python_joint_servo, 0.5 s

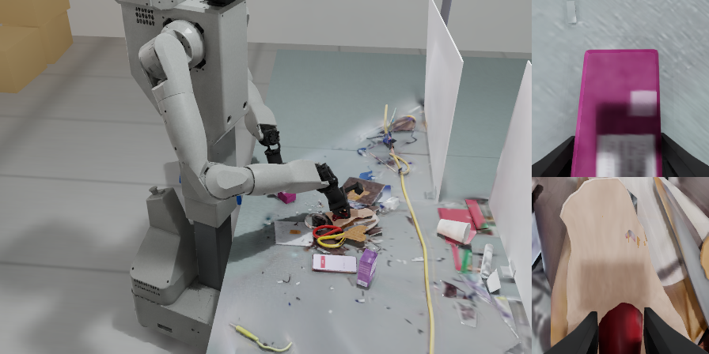R joints -35 -23 74 81 -75 -35 -38, 558 57 34, 45 22 -86, 44 -90 0, 31. L joints -25 37 -33 -118 31 47 -20, 270 111 33, 40 -23 -89, -49 -87 1, 57. Torso joints -204. Base. Head 0 57. Camera 985 -1530 1310, -36 74 -56, 90 43 0
right.servo_j([-0.613, -0.402, 1.295, 1.417, -1.306, -0.616, -0.661])
right.gripper.move(0.031)
left.servo_j([-0.438, 0.641, -0.583, -2.058, 0.548, 0.813, -0.352])
left.gripper.move(0.057)
torso.move(-0.204)
base.move(0.000, 0.000, 0.000)
head.move(0.000, 0.992)

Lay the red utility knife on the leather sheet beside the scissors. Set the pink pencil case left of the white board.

right.servo_j([-0.614, -0.403, 1.291, 1.417, -1.306, -0.618, -0.659])
right.gripper.move(0.017)
left.servo_j([-0.428, 0.654, -0.599, -2.058, 0.568, 0.804, -0.370])
left.gripper.move(0.045)
